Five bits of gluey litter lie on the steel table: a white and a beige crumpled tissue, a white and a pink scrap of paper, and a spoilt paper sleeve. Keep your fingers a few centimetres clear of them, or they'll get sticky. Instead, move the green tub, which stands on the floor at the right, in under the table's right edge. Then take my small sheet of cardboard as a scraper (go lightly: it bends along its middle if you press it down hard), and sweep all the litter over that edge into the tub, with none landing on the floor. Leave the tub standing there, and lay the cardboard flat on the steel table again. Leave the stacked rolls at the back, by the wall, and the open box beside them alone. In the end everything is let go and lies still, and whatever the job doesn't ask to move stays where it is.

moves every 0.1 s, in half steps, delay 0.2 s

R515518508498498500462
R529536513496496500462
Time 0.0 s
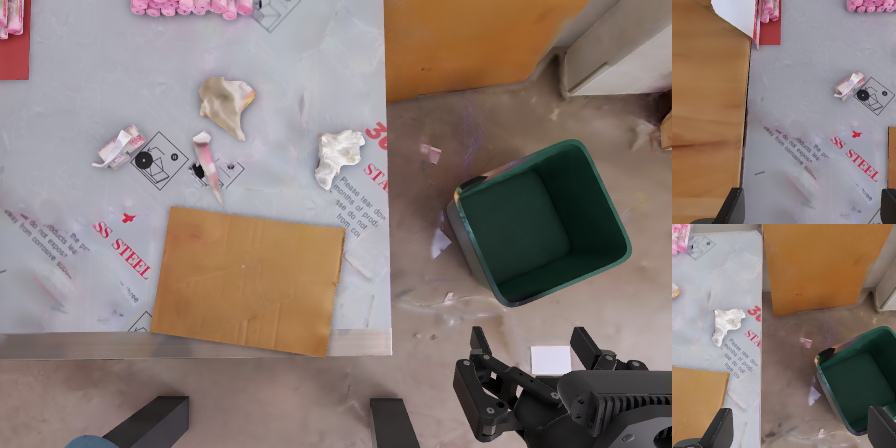C586 R539609231499586551600501499087 L354613233499588547600500501088

R553566525492494499463
R565580530490494501477
R584602538488492501492
R592608543488490501500
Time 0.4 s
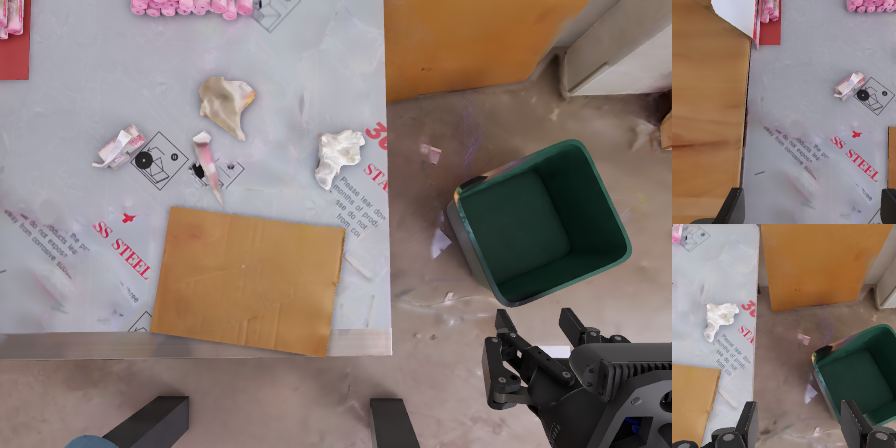C586 R545617234498587549600501502054 L354613233499588547600500501088

R597616544488490499500
R596616544486490498500
R596616544486490498500
R596616544486490500500
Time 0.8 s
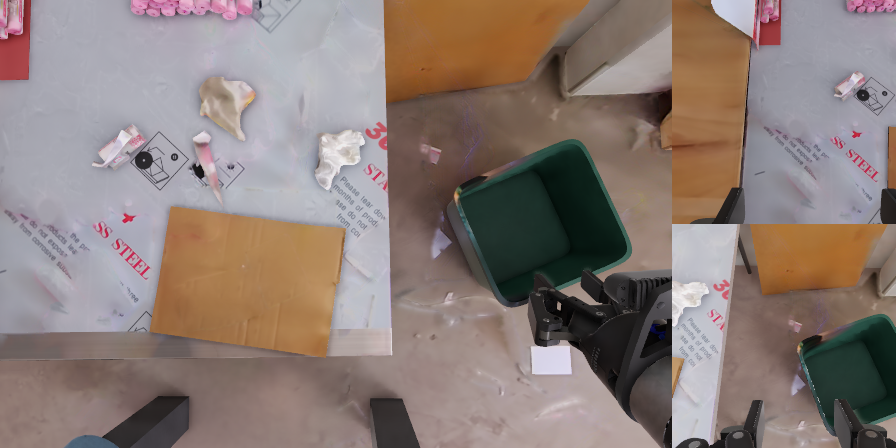C586 R561636242496591542600501507050 L354613233499588547600500501088

R595612546488490501500
R596614544488490501500
R595614546488490501500
R597614544488490501500
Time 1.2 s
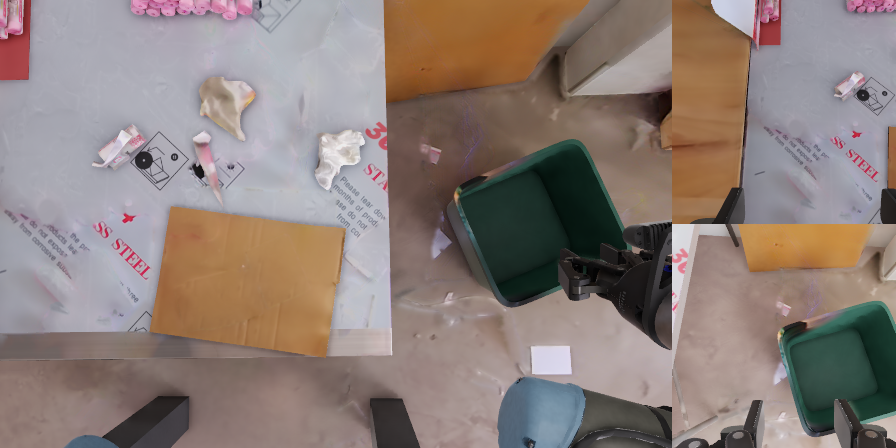C586 R579658250494594533599502513050 L354613233499588547600500501088

R595614546486490500500
R597614544486488498500
R595616546486490498500
R597614544488490499500
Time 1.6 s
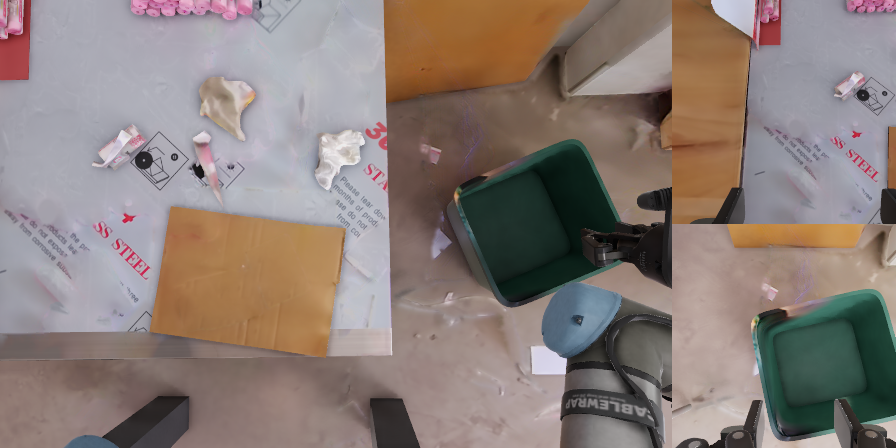C586 R596678258492597525598504519050 L354613233499588547600500501088

R595614546488490501500
R597614544488490501500
R596616544486490500500
R598618542486490498500
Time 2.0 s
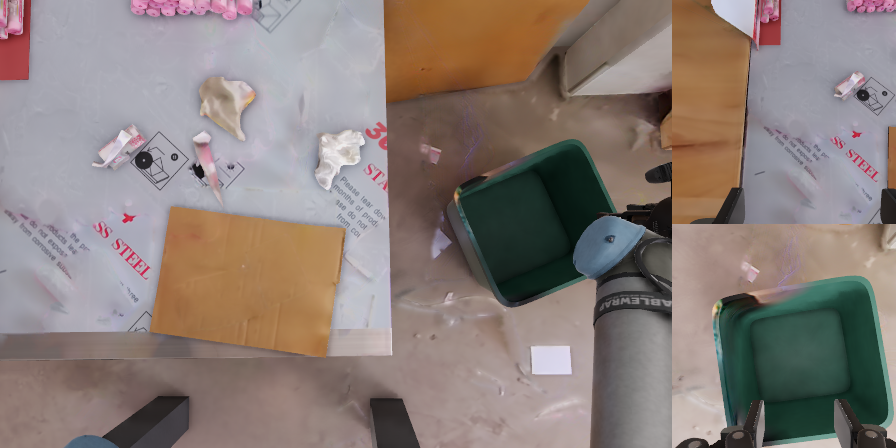C586 R614699266491598516597505526050 L354613233499588547600500501088

R596616542486488498500
R598616542486490500500
R596616544486490500500
R596618544488490501500
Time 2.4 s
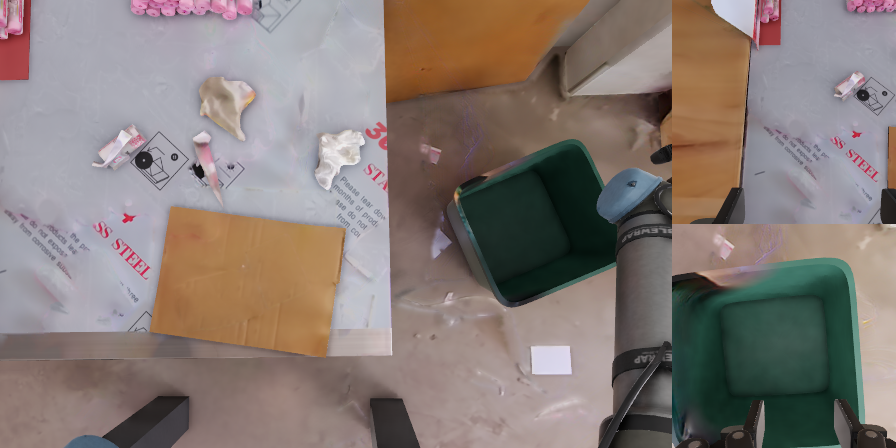C586 R631720274491599507595507531050 L354613233499588547600500501088

R584622536488490501500
R575626531490492501500
R542630517492496499500
R519630506
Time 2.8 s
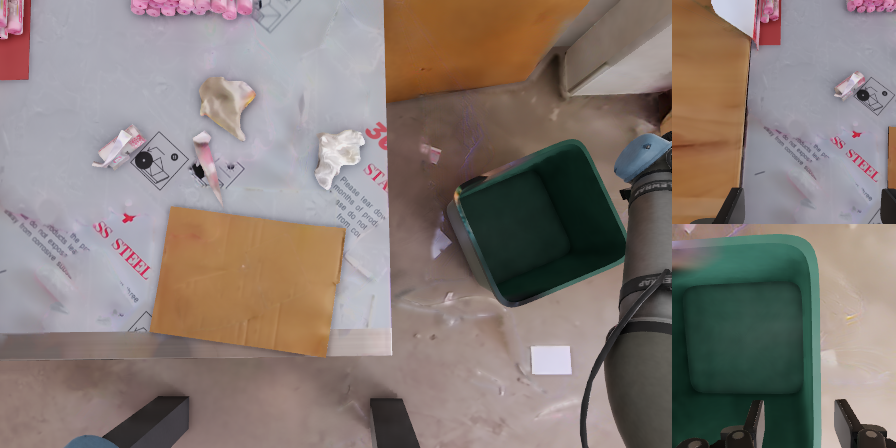C586 R648741282490599499593510536050 L354613233499588547600500501088

R498604498
R496578500
R496538500
R498518500
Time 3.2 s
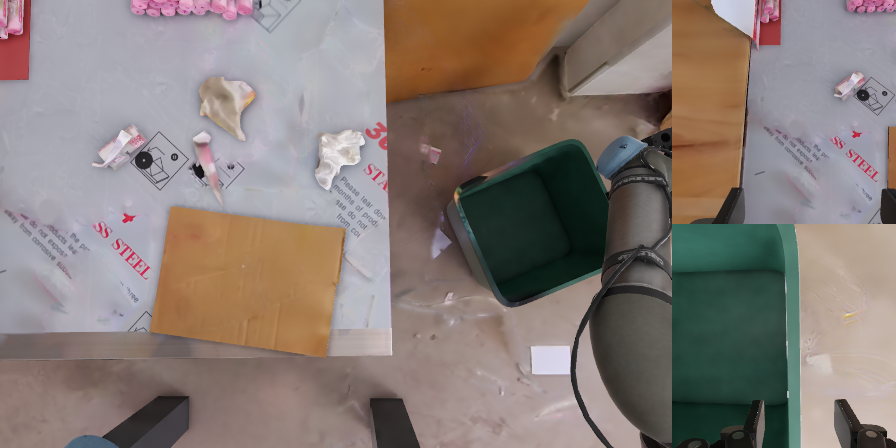C586 R652762283491599496592510537050 L354613233499588547600500501088

hold
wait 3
R496518500
R494532497
R492550497
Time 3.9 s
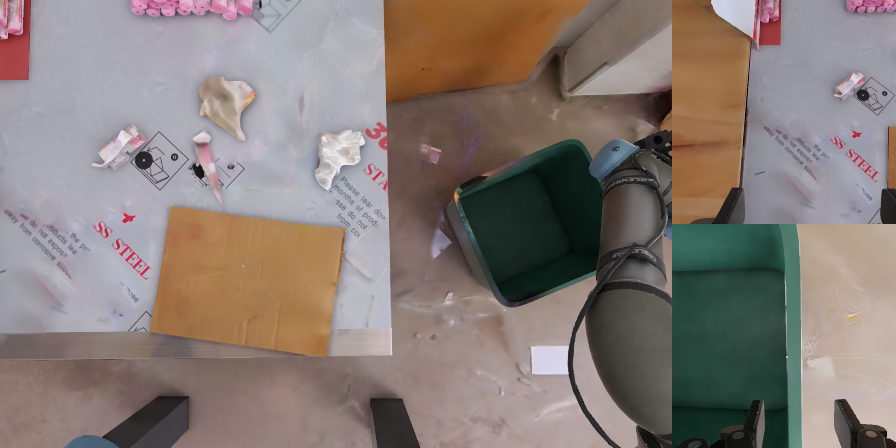C586 R651766283490599496592510537050 L354613233499588547600500501088

R491554495
R490554497
R492546497
R496528498
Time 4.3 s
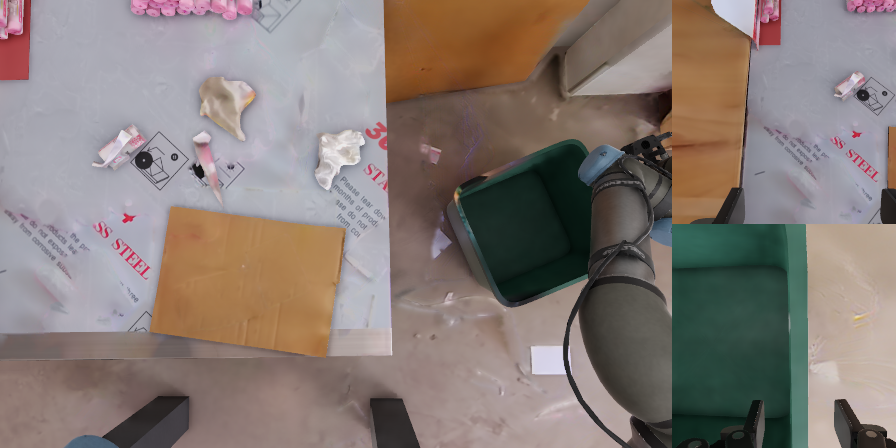C586 R650774283491599496592510537050 L354613233499588547600500501088

R498512500
hold
hold
hold
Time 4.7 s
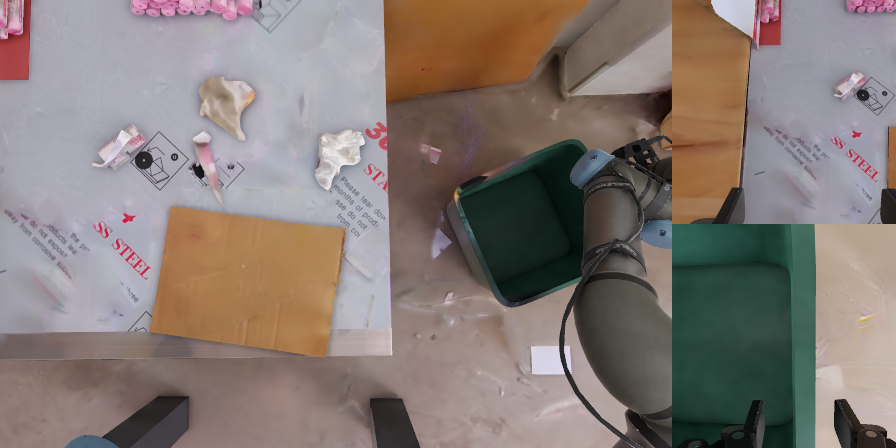C586 R649779283491599496592510537050 L354613233499588547600500501088

hold
R500500500500500500460
R500498500500500500460
R500498500500500500460
R500496500500500500464
R500496500500500500480
